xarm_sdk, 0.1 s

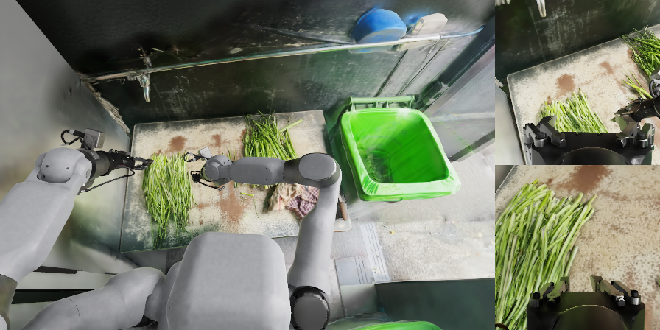R 460 191 46, 19 45 -88, 59 -76 -26, 30. L 412 326 337, 52 -16 -84, -26 -97 3, 88. Camera 54 -50 1112, 41 1 -91, 6 -100 1
right.set_servo_cartesian([460.0, 191.4, 46.0, -163.2, -23.9, 30.6])
right.set_gripper_position(291)
left.set_servo_cartesian([412.4, 326.4, 337.0, 178.1, -33.1, -13.9])
left.set_gripper_position(850)

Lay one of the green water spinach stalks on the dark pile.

right.set_servo_cartesian([532.5, 83.7, 33.4, -176.1, -21.9, 36.0])
right.set_gripper_position(297)
